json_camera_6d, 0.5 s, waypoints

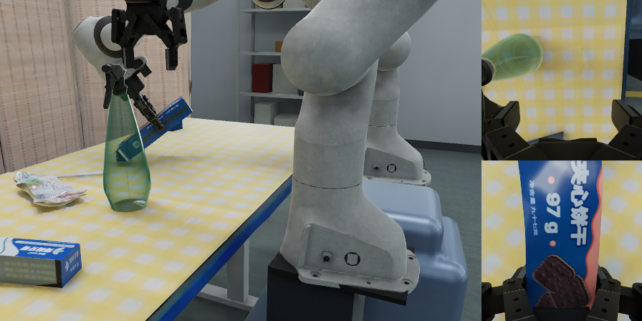R -239 -107 1210, 56 75 35, 22 27 -94, 52. L -166 -172 756, -1 96 28, 91 12 -40, 85. Camera 355, 0 -96 -28
{"right": {"position": [-0.239, -0.107, 1.210], "rotation": [0.800, -0.599, 0.015, 0.223, 0.274, -0.935], "gripper": 0.052}, "left": {"position": [-0.166, -0.172, 0.756], "rotation": [0.414, -0.255, 0.874, 0.910, 0.124, -0.395], "gripper": 0.085}}

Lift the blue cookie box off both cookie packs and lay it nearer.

{"right": {"position": [-0.046, -0.121, 1.254], "rotation": [0.804, -0.594, 0.012, 0.219, 0.277, -0.935], "gripper": 0.051}, "left": {"position": [-0.166, -0.172, 0.756], "rotation": [0.414, -0.255, 0.874, 0.910, 0.124, -0.395], "gripper": 0.085}}
